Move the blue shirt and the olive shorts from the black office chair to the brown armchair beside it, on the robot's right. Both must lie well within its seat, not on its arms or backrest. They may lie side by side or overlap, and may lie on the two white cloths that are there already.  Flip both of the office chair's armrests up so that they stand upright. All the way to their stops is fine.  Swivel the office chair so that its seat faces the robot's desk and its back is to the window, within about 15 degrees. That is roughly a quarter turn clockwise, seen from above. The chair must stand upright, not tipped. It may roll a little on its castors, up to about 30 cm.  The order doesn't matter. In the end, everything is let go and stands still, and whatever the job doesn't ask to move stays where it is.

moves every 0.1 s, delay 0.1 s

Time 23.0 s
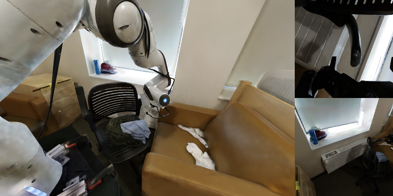C529 R511609444480547586472413541089e473489332

R500521526
R503518522498502499500
R505515520498503499500
R505513518498503499500
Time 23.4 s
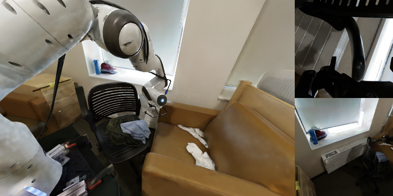C529 R509613450479547586472413541089e473495336

R505511515498503499500
R505510513498503500500
R505509511498503500500
R505508510
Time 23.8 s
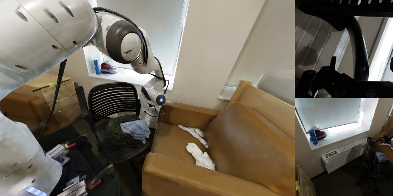C529 R509616455479547586472413541089e472499339

R504508509
R504508509
R504507506498502499460
R505505504498502499460
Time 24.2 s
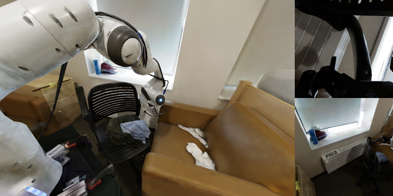C529 R508617457479547586472413541088e472501340

R505504501498502499460
R505503500498502500460
R505503500498502500460
R505503500498502500460
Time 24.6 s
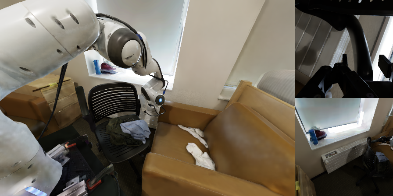C529 R508617458480547586472413541051e472502341

R503503500498501499460
R501502500499501500465
R500499502500500500474
R500499502500500500474
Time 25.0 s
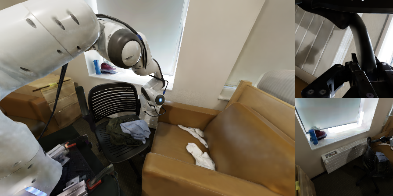C529 R510618457481549585472414543026e472502341

R500499502500500500474
R500499502
R500499502
hold
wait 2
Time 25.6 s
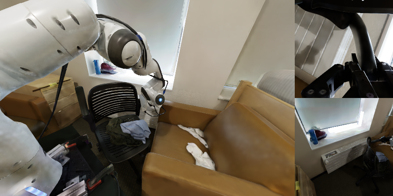C529 R509618458481549585472414543026e472502341

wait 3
R501499500
R501498499499501499490
R501496497498502499490
R502494496496503498490
R504490493494505497490
R505486490492506495490
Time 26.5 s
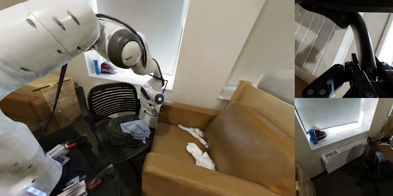C529 R509619458483551584472416546026e471501341

R506482486490508494490
R507478483489510493490
R509476478486513493490
R510474474485514493490
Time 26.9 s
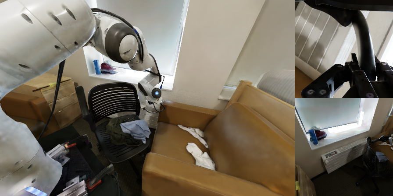C529 R509615458491559580470422554027e467497343

R511474472483515493490
R512474470482516493490
R512474470481516493490
R512475470480516494490
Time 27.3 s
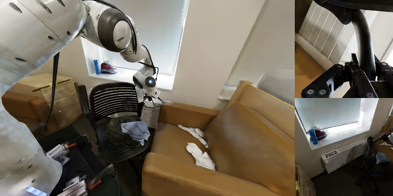C529 R511610456504570571471432568027e461491345

R512477471480516494490
R512481471481515495490
R511484472485514496490
R513485470484515497490
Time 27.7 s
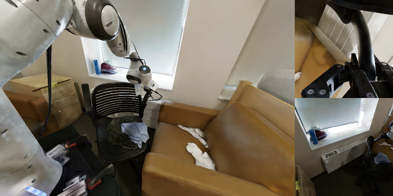C529 R512605455516581557476447581027e449486350

R514486468483516498490
R514486468481517499490
R515487467480518499490
R516488468479517500490
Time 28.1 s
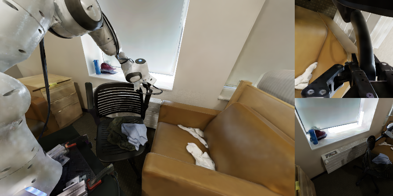C529 R514600453527588539486464592027e431486356

R515490470479517501490
R516491472478516502490
R517492473478516503490
R518494473478517504490
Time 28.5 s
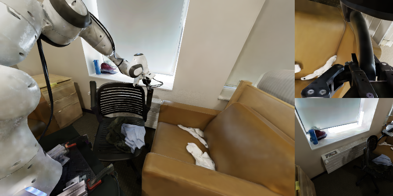C529 R516598450533593518498481598027e422491361

R519495472477517504490
R520497472477517505490
R520498471478516505490
R518499472481514505490
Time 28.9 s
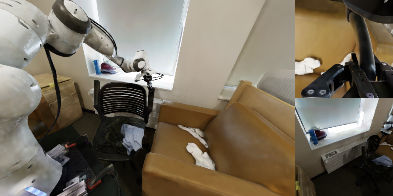C529 R519596449533594498511499599027e423499363

R518501472483513506490
R518501471483513506490
R518502471483513506490
R517502471485511506490
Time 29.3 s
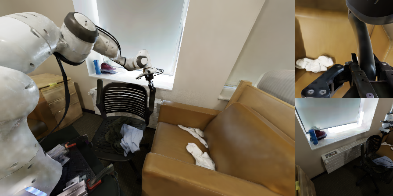C529 R521596448530594486519509598027e429506365

R514502473488509505490
R512502475491506504490
R510502476493505504490
R510502475494504504490
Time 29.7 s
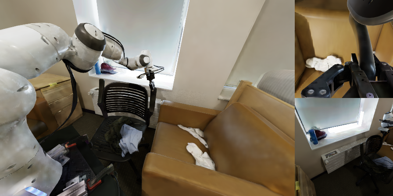C529 R522596447528593478523516596027e435512365

R509502475495504504490
R509502475495504503490
R508502479496503503490
R506502485497501502490
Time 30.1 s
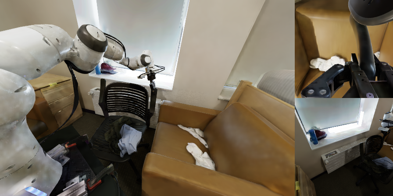C529 R524596444526593474526519595027e437513364

R503502492
R502501497
R501501500
hold
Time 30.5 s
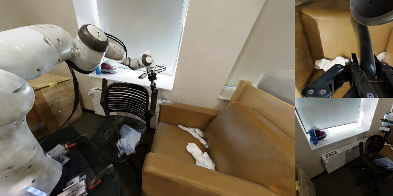C529 R524596441524593472528521594026e438513364

hold
hold
hold
hold
R500501500500500500536
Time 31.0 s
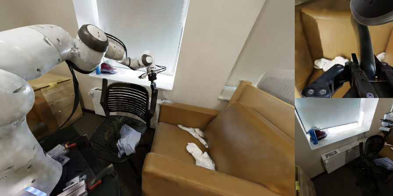C529 R525596441524593472527521594026e438513364

R500500500500500500536
R495483503507500498540
R494479506508501498540
R482460509515502497540
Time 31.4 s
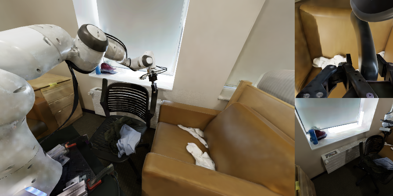C529 R528596441527593474525519595054e436510364

R470444508520501499535
R461434506525500500526
R453447487519495505516
R448466469512491510506
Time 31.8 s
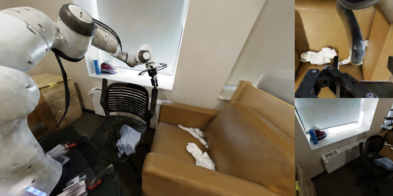C529 R526583445535593490523502597085e426498363

R451484462506490511500
R454494459503487512500
R456496459502485511500
R460495466501487510500
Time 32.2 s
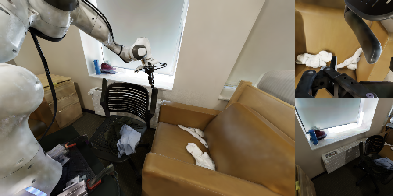C529 R518578435530595497510500600088e417481356

R460495466501485510500
R460495465500483510500
R466494472500486508500
R465499472500484509460
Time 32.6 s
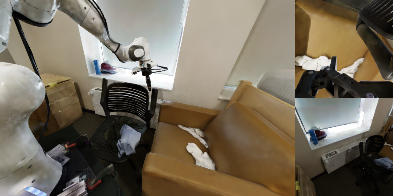C529 R510579423523597498493504600088e414472349

R465504473500482509460
R470502481501486508460
R470508483500485508467
R470513484500483508477
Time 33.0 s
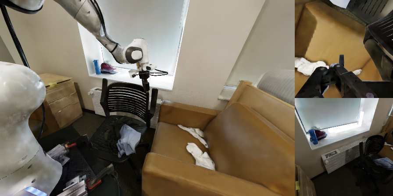C529 R504583413517598497476507597061e415466343

R475510491501487507487
R478516492501486507500
R479520493500485508500
R483517497501487507500
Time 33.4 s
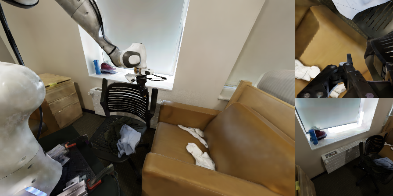C529 R498592406512599495456510590042e416464341

R483521498501487508500
R483525499501486508500
R485522501502488507500
R485526500501487507500
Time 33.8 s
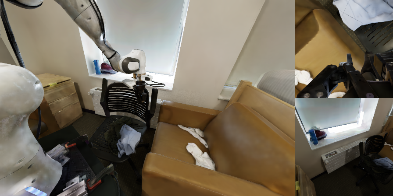C529 R494599402507599493443510582042e419465342

R486531500501486507500
R488527502501488506500
R489531501500488506500
R488534501500486506500
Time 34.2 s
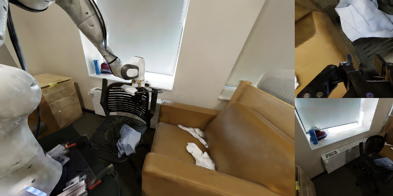C529 R490609397502600491430508570042e422467344

R489529503500488506500
R489531502500488506500
R490530503500488506500
R491528505501489506500
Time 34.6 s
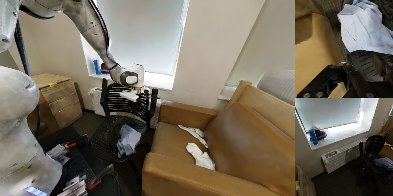C529 R487619393498599486418507557042e424471347

R494519509502494504500
R495516511502495503500
R496513513502496503500
R495512514502497503500
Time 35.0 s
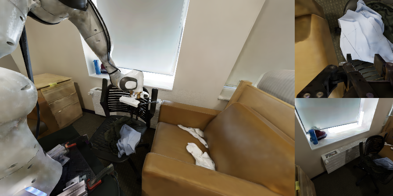C529 R484626389496599483411504546042e426475350

R497512515502498503500
R498510515503499503500
R499509515503499502500
R499508515503499502500
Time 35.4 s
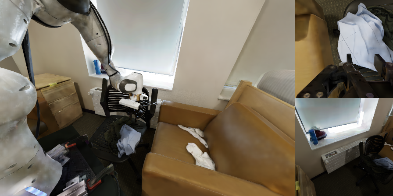C529 R483630388495598482409503541042e427476351

R498508516503500502500
R498507516503500502500
R499505517503501502500
R500502518503503501500
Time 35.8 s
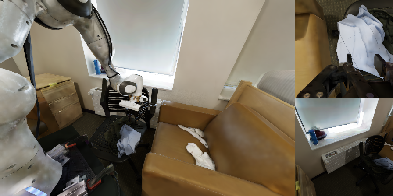C529 R482632387495598481407502537042e428478352

R500500519503504501500
R500499519503504501500
R500499519503504501500
R500499518503504501500
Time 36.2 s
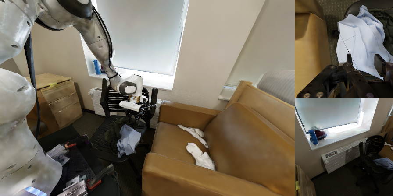C529 R483633387495598481407502536042e428478352

R500499515503504501500
R499500510502503501500
R499500504
hold
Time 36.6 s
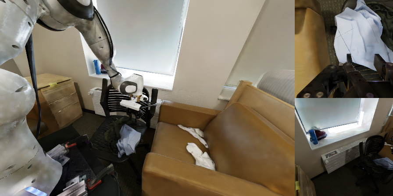C529 R483633391494599484408500538042e429479353

hold
R498499499
R498499499
R498499499
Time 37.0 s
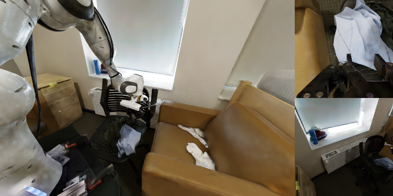C529 R483633392494599484408500539042e429479353

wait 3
R500514500501500499500
R500529499503500498500
R501542499505501498500
R504552498506500497500
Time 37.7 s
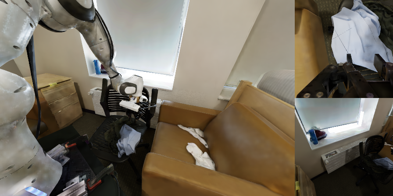C529 R481636392493599485409499541042e430481354

R506555497506499496500
R508554499506498496500
R508553500506497496500
R508552502506497496500
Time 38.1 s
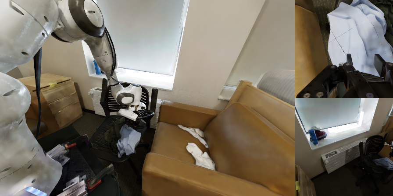C529 R480653390494599491410499543042e436491358

R508549502506498495500
R508537502505498496500
R508532502504497496500
R508526502504497496500
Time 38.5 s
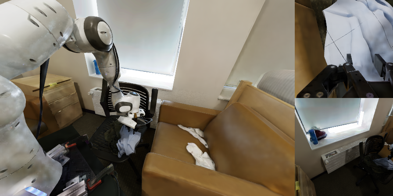C529 R480664390496600494410499544042e440500360

R508523503504497496500
R508521501504497497500
R508518500503497497500
R508516500503497497500
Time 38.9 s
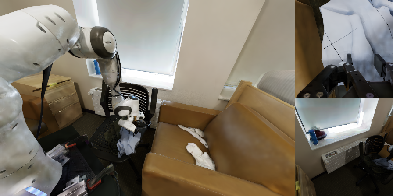C529 R480671390497600497410498544042e444506361

R508514500503497496500
R507513501503497496500
R506512500502497497500
R506511499502497497500
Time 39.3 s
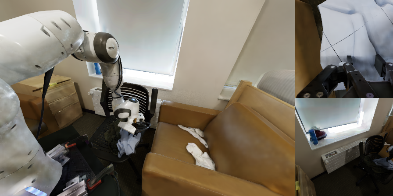C529 R480674390497600498410498544042e446509361

R507508499502497497500
R507506499502497497500
R507504499501497497500
R507503499501497497500
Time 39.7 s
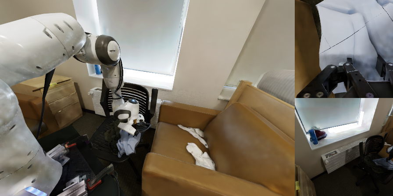C529 R480676390497600499410498544042e447510360

R506503499501496497500
R506503498501496497500
R505503498501497497500
R504503498
